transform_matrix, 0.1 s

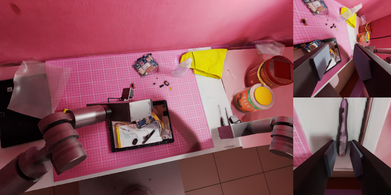R 293 -383 16, -1 0 -100, 0 -100 0, 24. L 424 -30 173, 16 -74 -65, -23 -67 71, 41. Camera 317 78 743, 21 -21 -95, -18 -97 17
right matrix: 1.000 -0.004 -0.005 0.293 -0.004 -1.000 -0.002 -0.383 -0.005 0.002 -1.000 0.016; gripper: 0.024
left matrix: 0.959 -0.232 0.162 0.424 -0.037 -0.669 -0.742 -0.030 0.281 0.706 -0.651 0.173; gripper: 0.041

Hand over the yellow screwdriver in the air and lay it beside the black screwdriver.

right matrix: 1.000 -0.010 0.001 0.294 -0.010 -1.000 -0.001 -0.384 0.001 0.001 -1.000 0.026; gripper: 0.022
left matrix: 0.959 -0.233 0.163 0.424 -0.037 -0.669 -0.742 -0.029 0.282 0.706 -0.650 0.173
